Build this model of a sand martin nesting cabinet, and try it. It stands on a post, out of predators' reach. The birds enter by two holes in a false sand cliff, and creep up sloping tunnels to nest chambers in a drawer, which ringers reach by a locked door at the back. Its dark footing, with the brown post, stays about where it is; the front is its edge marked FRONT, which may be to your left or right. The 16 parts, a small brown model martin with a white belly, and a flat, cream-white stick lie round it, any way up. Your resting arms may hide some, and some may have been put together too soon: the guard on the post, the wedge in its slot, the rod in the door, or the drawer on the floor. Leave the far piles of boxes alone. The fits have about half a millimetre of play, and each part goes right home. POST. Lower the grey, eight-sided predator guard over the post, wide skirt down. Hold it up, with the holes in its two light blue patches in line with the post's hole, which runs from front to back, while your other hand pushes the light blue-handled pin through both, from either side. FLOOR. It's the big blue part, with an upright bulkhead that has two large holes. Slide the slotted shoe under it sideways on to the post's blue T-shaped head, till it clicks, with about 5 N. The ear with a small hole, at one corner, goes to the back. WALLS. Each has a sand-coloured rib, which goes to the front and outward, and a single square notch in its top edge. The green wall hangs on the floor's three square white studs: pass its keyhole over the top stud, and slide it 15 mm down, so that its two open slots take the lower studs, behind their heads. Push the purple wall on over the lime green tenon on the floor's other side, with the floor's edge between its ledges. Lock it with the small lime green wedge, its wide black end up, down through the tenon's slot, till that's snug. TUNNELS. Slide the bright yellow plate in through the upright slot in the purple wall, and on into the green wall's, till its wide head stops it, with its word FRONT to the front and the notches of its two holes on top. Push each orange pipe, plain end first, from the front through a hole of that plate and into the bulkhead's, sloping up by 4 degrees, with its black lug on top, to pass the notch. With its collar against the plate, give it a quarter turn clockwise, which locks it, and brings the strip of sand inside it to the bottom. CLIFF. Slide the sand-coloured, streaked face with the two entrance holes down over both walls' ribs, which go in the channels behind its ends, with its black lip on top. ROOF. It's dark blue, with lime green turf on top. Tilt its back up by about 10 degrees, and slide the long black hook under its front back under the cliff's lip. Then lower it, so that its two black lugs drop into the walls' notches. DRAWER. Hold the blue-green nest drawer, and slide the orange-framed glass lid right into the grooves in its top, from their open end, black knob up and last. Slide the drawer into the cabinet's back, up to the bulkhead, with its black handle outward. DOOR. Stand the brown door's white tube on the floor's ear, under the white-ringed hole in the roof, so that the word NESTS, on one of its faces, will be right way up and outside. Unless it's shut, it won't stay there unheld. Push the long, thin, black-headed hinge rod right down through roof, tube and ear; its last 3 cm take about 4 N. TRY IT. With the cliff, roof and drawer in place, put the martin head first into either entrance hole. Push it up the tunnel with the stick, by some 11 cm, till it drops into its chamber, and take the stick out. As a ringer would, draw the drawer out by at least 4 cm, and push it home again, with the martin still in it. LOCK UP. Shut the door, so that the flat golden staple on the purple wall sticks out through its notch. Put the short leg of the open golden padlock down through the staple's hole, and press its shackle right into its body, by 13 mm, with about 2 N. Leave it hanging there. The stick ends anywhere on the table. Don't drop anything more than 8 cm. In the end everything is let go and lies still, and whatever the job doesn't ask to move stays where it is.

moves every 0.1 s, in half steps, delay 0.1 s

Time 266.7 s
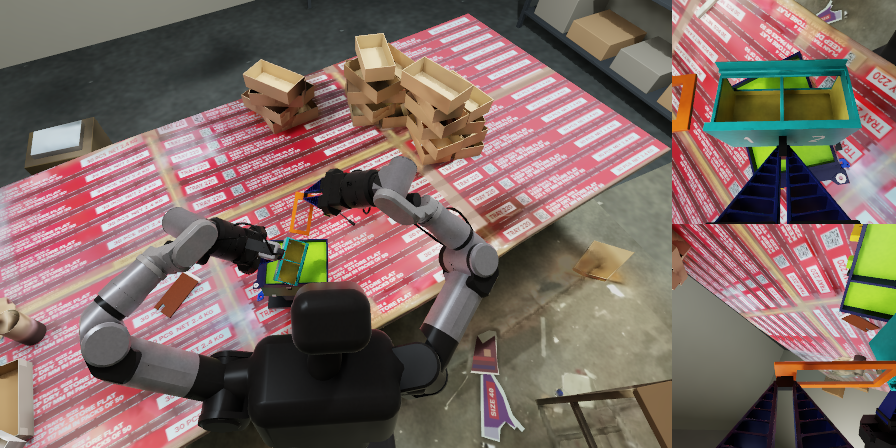C557 R473711412430560538484538409016e573708359 L454734376554582518474536411007e384681307

R509514481 L513516483
R511516481 L511512487
R507508488 L507506492
R505508492500502502490
R505508490
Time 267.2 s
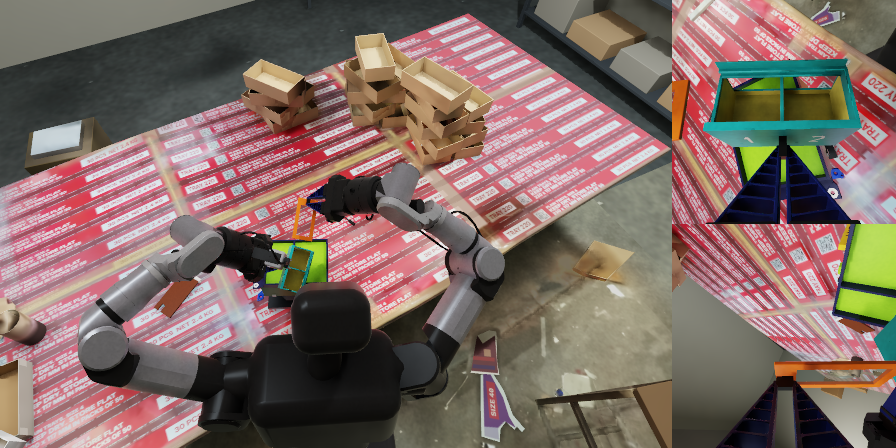C557 R475714409429560538484539409016e577709358 L457737372554583517473536411007e383681306

R507508490
R505506492
R504506494
R504506494502500500490
R504504494
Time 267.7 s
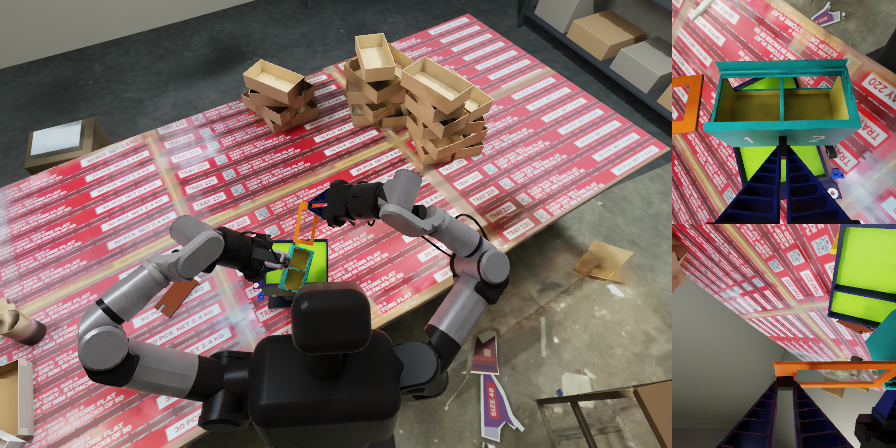C557 R476715407430560539483539409016e579710356 L457737372554583517474536411007e383681306

R504504496
hold
hold
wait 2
R502502498500502502490
R502504496498504502490
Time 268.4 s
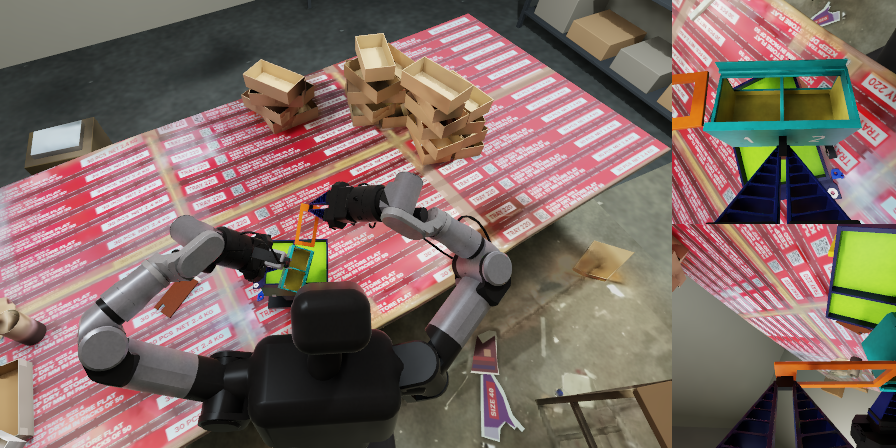C557 R476716406429559539483540410016e581710355 L457737372554583517474536411007e383681306

R501506492
R499506492
R497506492
R494504494
R492500495
